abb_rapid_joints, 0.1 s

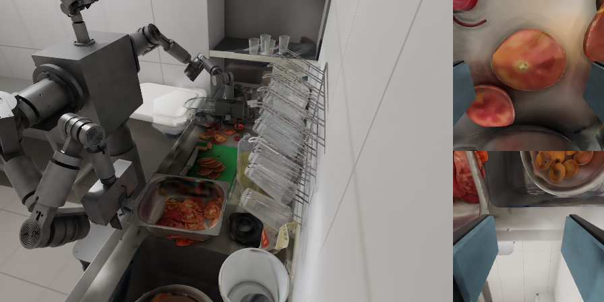R joints 157 -62 52 113 84 -134 -106, 314 -410 265, -1 0 -100, -1 -100 0, 47. L joints -120 -52 147 -98 -45 85 40, 397 445 47, 0 0 -100, -100 -5 0, 82. Camera 726 -793 888, -21 75 -63, 96 27 0
T_ROB_R: MoveAbsJ [156.6,-61.9,51.8,113.3,84.0,-134.5,-106.5], vmax, fine, tool0;
T_ROB_R: g_MoveTo 46.8;
T_ROB_L: MoveAbsJ [-119.5,-51.6,147.0,-97.6,-45.3,84.6,39.5], vmax, fine, tool0;
T_ROB_L: g_MoveTo 82.0;

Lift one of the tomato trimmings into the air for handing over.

T_ROB_R: MoveAbsJ [156.7,-61.3,51.4,113.5,84.1,-134.1,-106.5], vmax, fine, tool0;
T_ROB_R: g_MoveTo 46.3;
T_ROB_L: MoveAbsJ [-118.1,-52.6,145.5,-97.6,-43.4,85.5,40.4], vmax, fine, tool0;
